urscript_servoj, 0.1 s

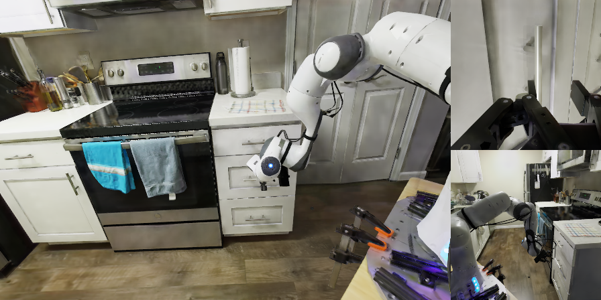R joints -15 67 11 -94 -128 139 64, 666 -124 -306, 54 -52 -66, -47 47 -75, 43. Camera 68 607 326, 69 -58 -44, -67 -74 -7
servoj([-0.2598, 1.1632, 0.1931, -1.6382, -2.2350, 2.4330, 1.1086])
rq_move(129)

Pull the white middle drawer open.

servoj([-0.2631, 1.3505, 0.1778, -1.3629, -2.2358, 2.4911, 1.0185])
rq_move(128)
